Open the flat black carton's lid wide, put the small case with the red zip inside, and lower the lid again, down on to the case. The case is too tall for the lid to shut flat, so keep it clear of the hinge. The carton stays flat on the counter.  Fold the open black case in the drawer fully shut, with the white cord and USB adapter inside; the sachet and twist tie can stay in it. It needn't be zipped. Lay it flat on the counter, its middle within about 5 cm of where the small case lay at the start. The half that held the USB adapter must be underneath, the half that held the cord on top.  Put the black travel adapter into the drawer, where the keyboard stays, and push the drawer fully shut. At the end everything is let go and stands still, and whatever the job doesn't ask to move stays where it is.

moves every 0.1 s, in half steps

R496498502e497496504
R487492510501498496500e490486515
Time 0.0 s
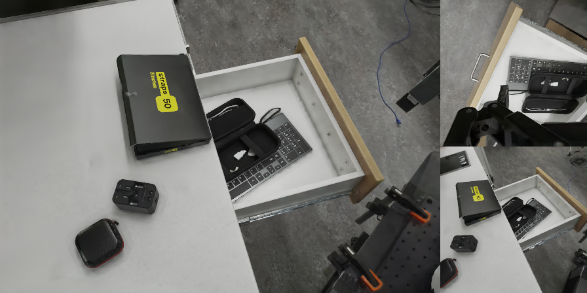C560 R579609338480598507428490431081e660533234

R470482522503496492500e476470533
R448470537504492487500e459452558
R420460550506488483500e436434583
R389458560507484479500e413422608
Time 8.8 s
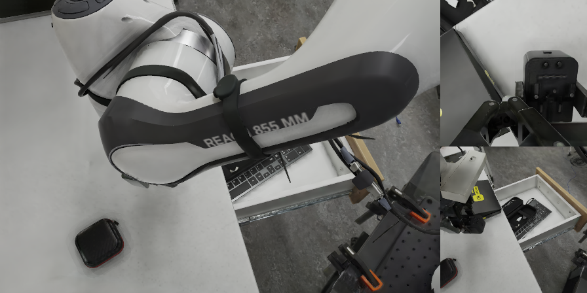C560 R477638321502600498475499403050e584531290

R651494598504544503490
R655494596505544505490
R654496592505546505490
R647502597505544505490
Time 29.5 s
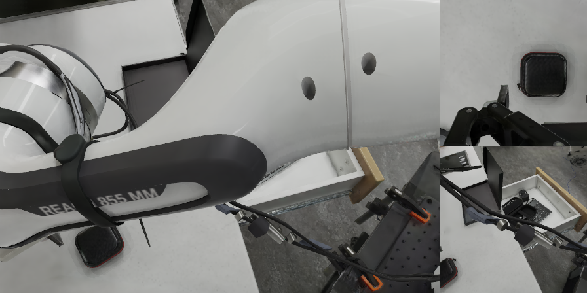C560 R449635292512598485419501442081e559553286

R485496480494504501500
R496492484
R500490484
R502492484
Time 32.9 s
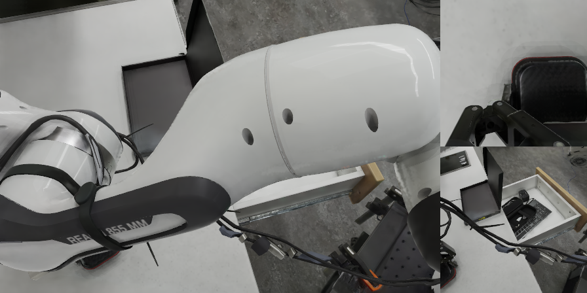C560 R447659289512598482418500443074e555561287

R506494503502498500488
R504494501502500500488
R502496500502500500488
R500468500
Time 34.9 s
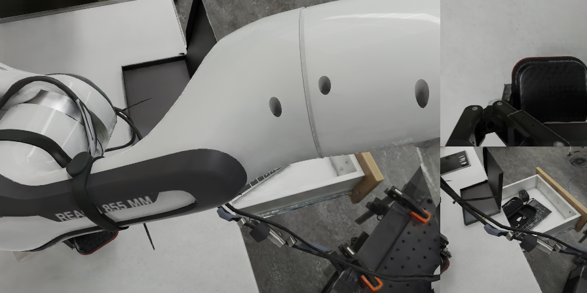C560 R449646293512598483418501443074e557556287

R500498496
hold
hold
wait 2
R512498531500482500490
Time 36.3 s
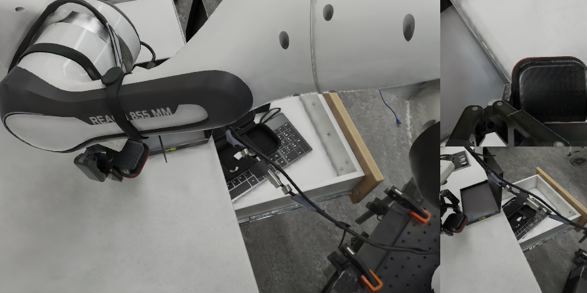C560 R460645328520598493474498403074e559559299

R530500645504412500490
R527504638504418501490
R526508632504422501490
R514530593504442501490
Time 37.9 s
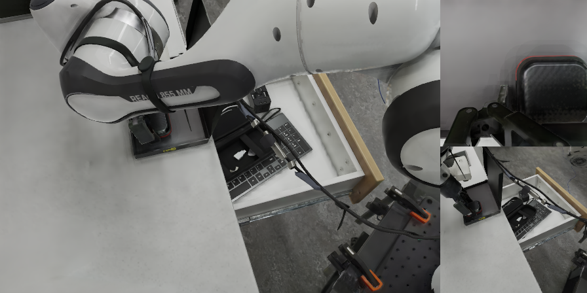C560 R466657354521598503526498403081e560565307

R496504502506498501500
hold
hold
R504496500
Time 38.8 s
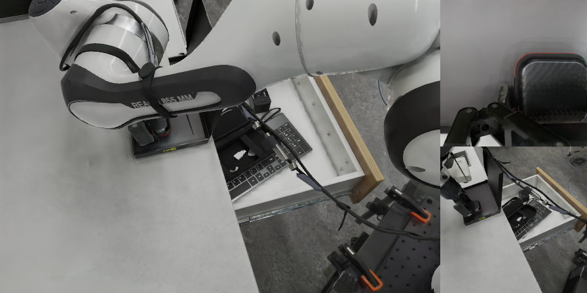C560 R465658354520598505527500404081e560565307

hold
hold
hold
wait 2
R498468498
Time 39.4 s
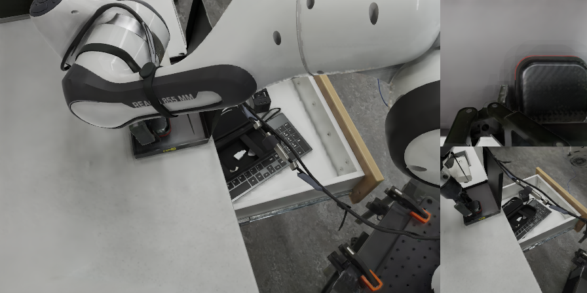C560 R466657354521598506526500403081e561564307

R500436500
R520394500499500506484
R544364499495500509484
R580346494491500511464
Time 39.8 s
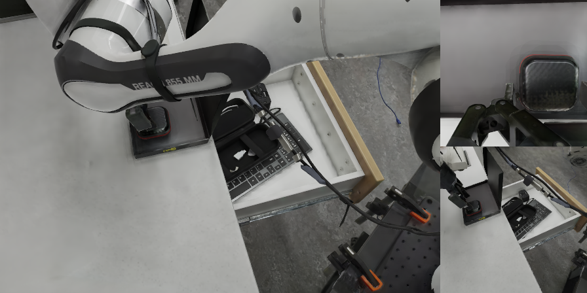C560 R466644356517598508525503403066e565556305

R605340489488498516473
R621342485486496518460
R625348483486494520466
R633364484488492520460
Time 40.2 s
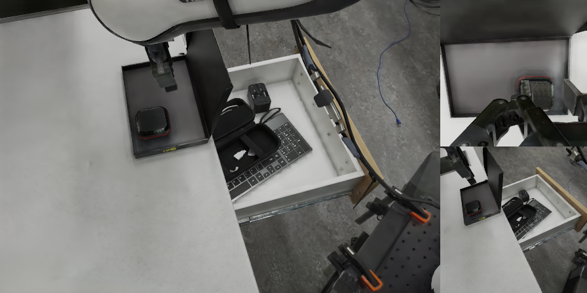C560 R481620358508600503523501403031e582537301

R639380485490492519466
R653422497494492515473
R664460508495492511481
R636520507497492508490
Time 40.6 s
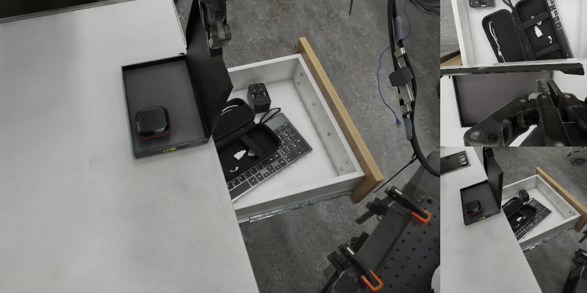C560 R504606360502600501522500403001e599524292

R601566504497492506500
R529586490497490504500
R473588477497490504500
R416554470497490504500
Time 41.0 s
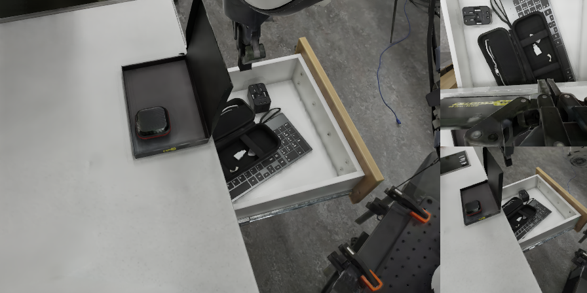C560 R513618360502600501523500403000e604522289

R379524471499492504500
R354504476499494504500
R341498485499494504500
R340510494
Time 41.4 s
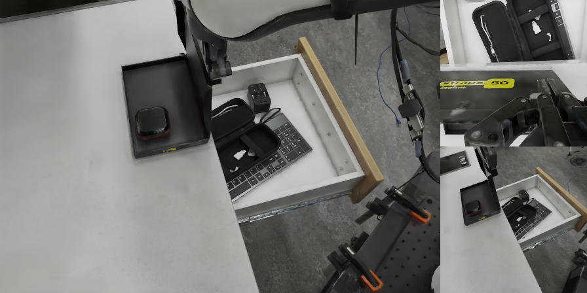C560 R498620355499600501525502403000e597525292

R345524499
R355546502
R361562503496498497500
R376576505496500497500
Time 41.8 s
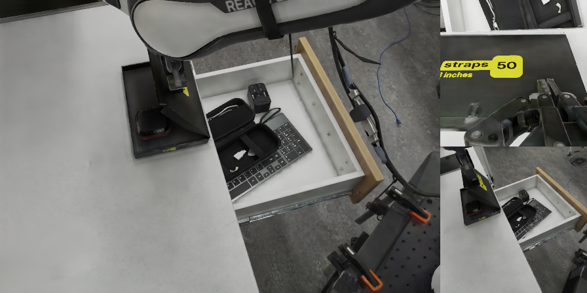C560 R480626353498600502526502403000e586532299

R388586504496500497500
R410586505496500497500
R426584507
R443572509
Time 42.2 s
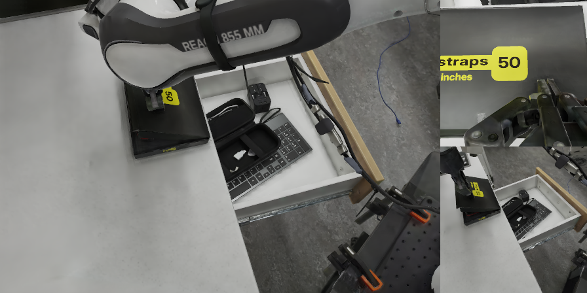C560 R471639352501600500526500403000e577541304

R453560512
R461538513
R467520512
R469510510
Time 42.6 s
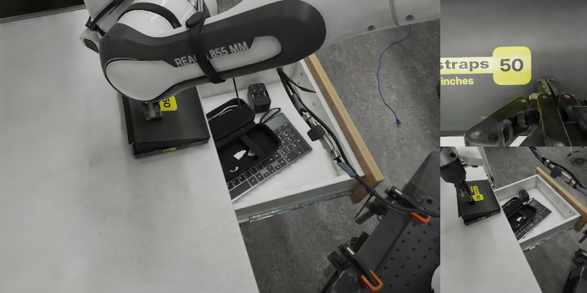C560 R469645352501600500525499403000e574545306

R471508510
R471512510
R471516508
R471518508
R471520508
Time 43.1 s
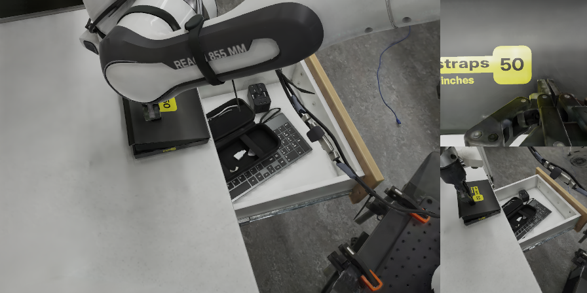C560 R469646352501600500525500403000e574546306

R471516510
R473512509
R473508509
R473506509
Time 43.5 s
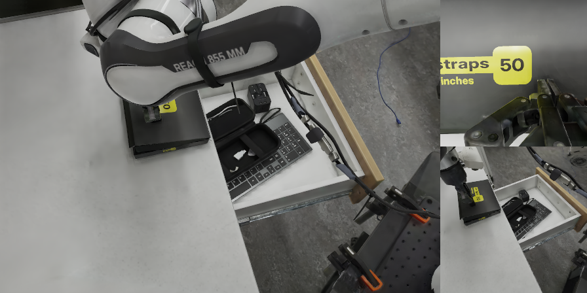C560 R469647352501600500525499403000e573546306

R473506509
R473506509
R475506509
R481506506
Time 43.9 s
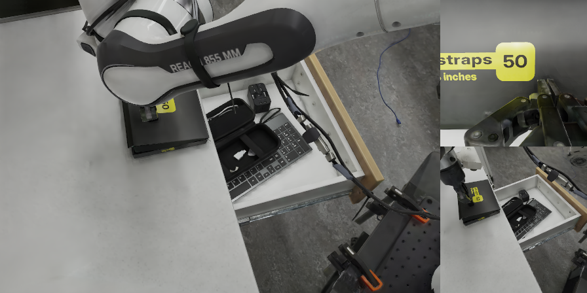C560 R467647353500600500526500403000e572547307

R486506504
R494504503
R500504500
R504504498
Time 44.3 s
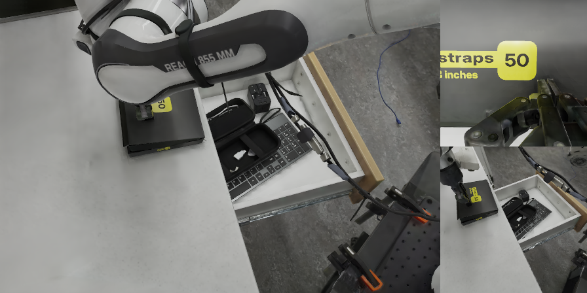C560 R465647354499600500526501403000e571549307

R506504497
R508504497
R508504497
R508504497
R508504497
R508504497
R508504497
R508474497
R508446497
R547434488500492498514
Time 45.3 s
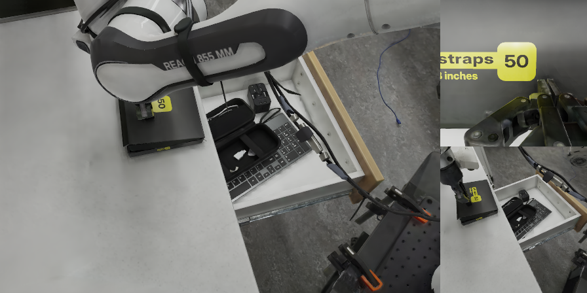C560 R465646354500600500526500403001e572548307

R582424480500484500506
R629432468502474502512
R668442457502468502500
R689454448502464504514
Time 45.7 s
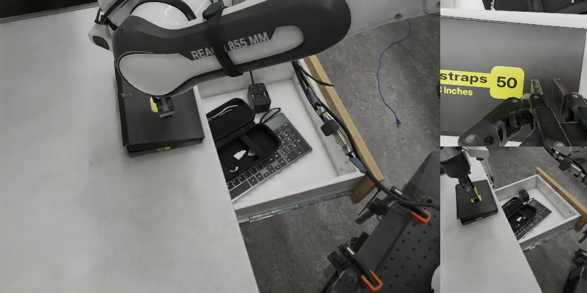C560 R477641352502600501535500406015e580539304

R700466441503464506507
R702472437503464506514
R704476436505464507507
R680504443505468507512
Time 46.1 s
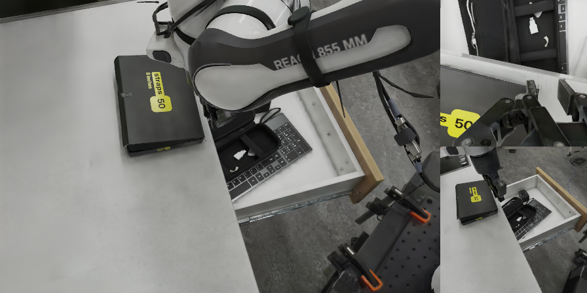C560 R502641346503600500550499413027e595526294

R657530450507472507508
R610564464507480507505
R569588475505488507500
R537584487503492508500
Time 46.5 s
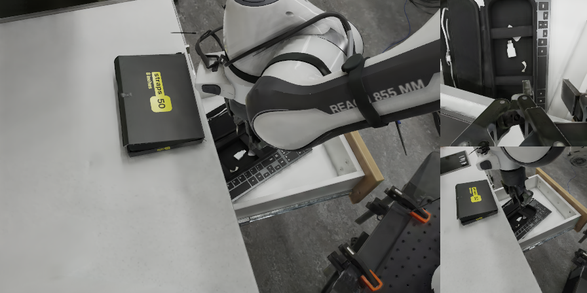C560 R517652341502600502557500418034e602522289

R520572500503494508500
R509542507503494508500
R503516512505496505500
R501496512505496505500
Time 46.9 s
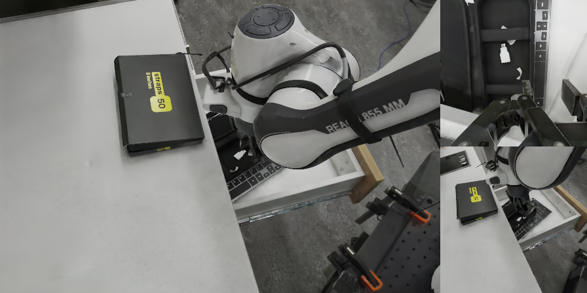C560 R519661340502600501558500419034e599524292

R501484512505498505500
R501482512505498507500
R501482512505498507500
R503484510505498505500
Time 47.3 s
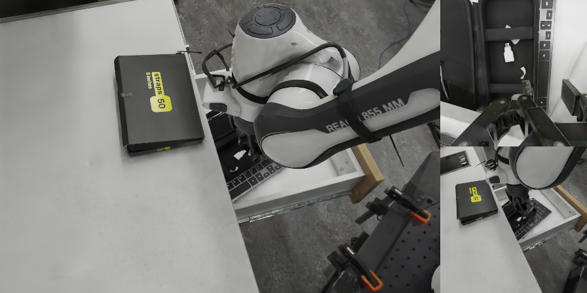C560 R518660341500600502558502419034e599524292

R508486503
R510488499
R509492495
R505496495
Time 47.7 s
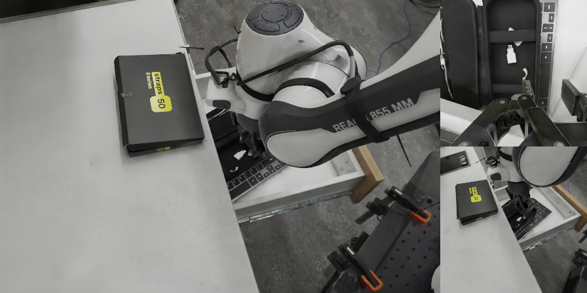C560 R519659342499600504559503419034e600523291

R501500496
R498502496
R496504499
R496502499
R496502499
R496502499
R496502499
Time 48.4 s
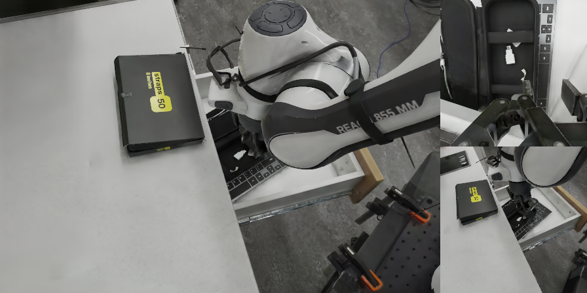C560 R520658341499600504559504419034e601523290

R496502499
R496502499
R496502500
R496502500
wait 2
R496530502
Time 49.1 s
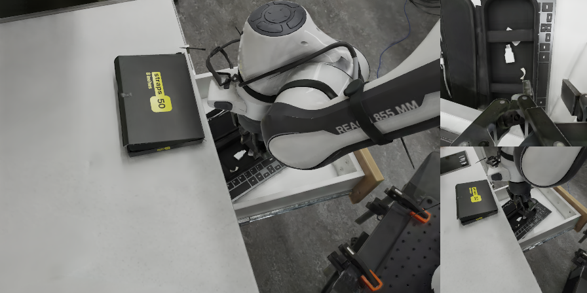C560 R519659341499600503559504419034e600523291

R494556503500502498500
R494584503501502496500
R495602507501504494500
R495596509503504494500
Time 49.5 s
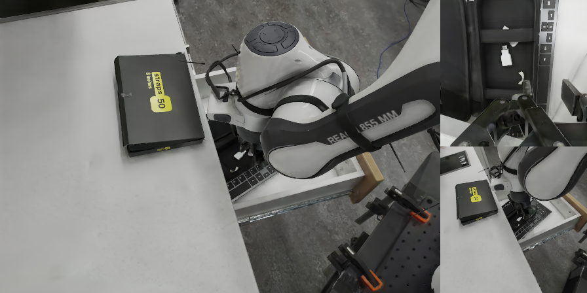C560 R519669340500600502559502420034e597526296

R493582511503504496500
R491564511504504498500
R492550513506504497500
R494544513506504497500
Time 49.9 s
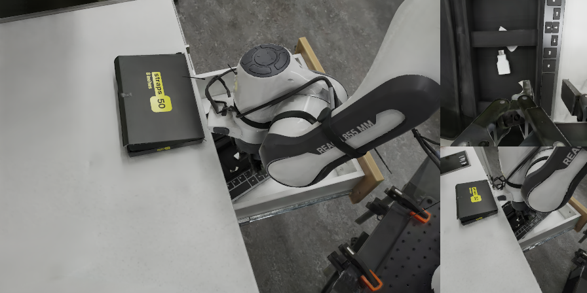C560 R519678340500600502559501419034e592531302

R494542513506504497500
R495544511506504497500
R495544511506504497500
R495534511506504497500
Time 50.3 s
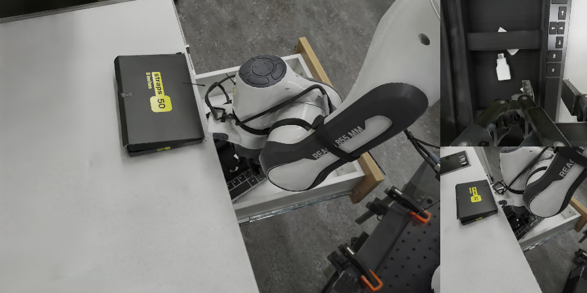C560 R519684341500600502559501419034e589533304

R495522511506504497500
R495512511506504497500
R497506510506502497500
R499504510506502497500
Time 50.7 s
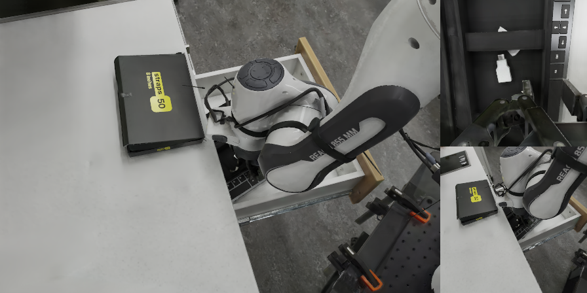C560 R518686341500600502559501419034e588535305

R499504508506502497500
R499504506504502498466
R498504502502502498466
R500504502502502500468
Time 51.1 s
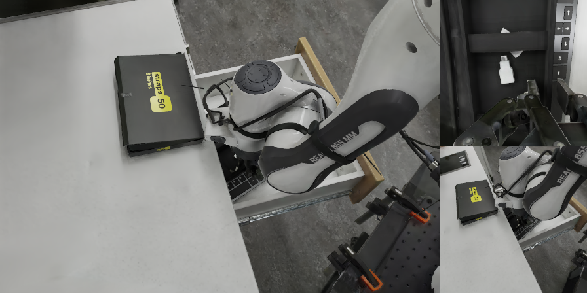C560 R518686342501600504558502419018e587535305

R502502502500502500477
R502500502500500500486
R500498502500500500495
R506480503500502498495
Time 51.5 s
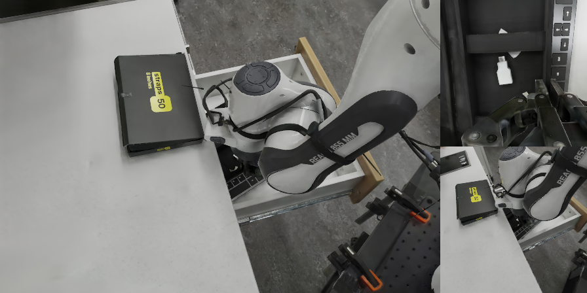C560 R518686342502600504558502418005e587535305

R510464503501504496495
R527448507503510490495
R545432508506518483495
R554424509508520481495
R555424505507520479495
